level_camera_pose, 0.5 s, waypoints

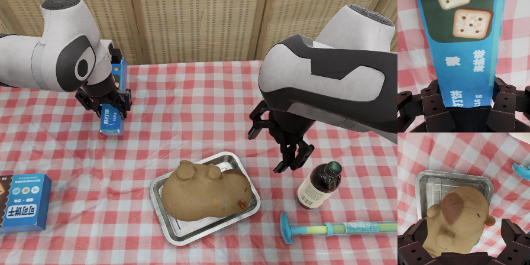R 144 593 310, -29 94 -16, 51 1 -86, 85. L -229 687 474, 6 100 -7, 100 -7 -7, 49. Camera 775, 0 85 52, 100 0 0
R536648328471594484551501414085 L443672369506600493600493493049

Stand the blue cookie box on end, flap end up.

L442667350527591531583494445009
